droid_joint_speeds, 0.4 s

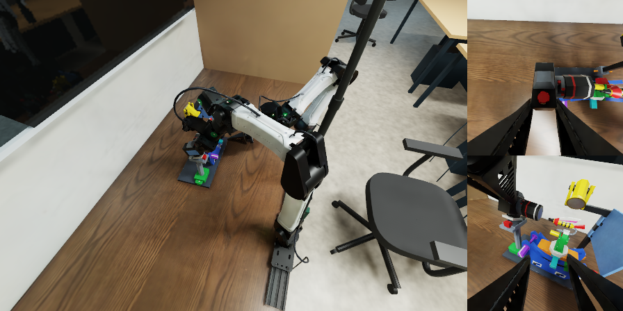R joints 44 69 24 29 23 -5, 309 -45 186, 91 32 -25, 37 -91 20, 53. L joints -30 95 91 -57 -17 -29, 377 89 228, 55 3 -84, 5 -100 -1, 33. Camera 117 508 782, 19 -59 -79, -95 -31 0

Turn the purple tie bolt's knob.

[0.00, 0.00, 0.00, 0.00, 0.00, 0.00, 0.44, -0.01, 0.00, -0.03, 0.03, 0.00, 0.00, 0.80]
